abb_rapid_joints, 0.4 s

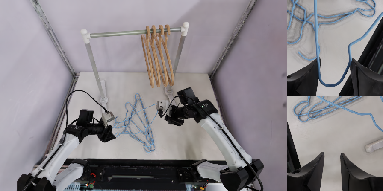R joints 25 74 78 -67 -25 -52, 230 -147 240, 20 55 -81, 98 -15 13, 28. L joints -11 57 36 -36 41 26, 193 166 127, 27 -74 -62, -81 -52 26, 49. Camera -116 -4 958, 57 0 -82, 1 -100 1
T_ROB_R: MoveAbsJ [25.4,73.7,77.8,-67.2,-25.0,-52.0], vmax, fine, tool0;
T_ROB_R: g_MoveTo 27.7;
T_ROB_L: MoveAbsJ [-11.3,57.3,36.2,-36.3,41.4,26.3], vmax, fine, tool0;
T_ROB_L: g_MoveTo 49.2;

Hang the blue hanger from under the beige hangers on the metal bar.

T_ROB_R: MoveAbsJ [23.3,71.2,69.8,-61.0,-27.5,-45.9], vmax, fine, tool0;
T_ROB_R: g_MoveTo 28.2;
T_ROB_L: MoveAbsJ [-2.4,63.0,41.0,-30.2,53.5,8.2], vmax, fine, tool0;
T_ROB_L: g_MoveTo 7.6;
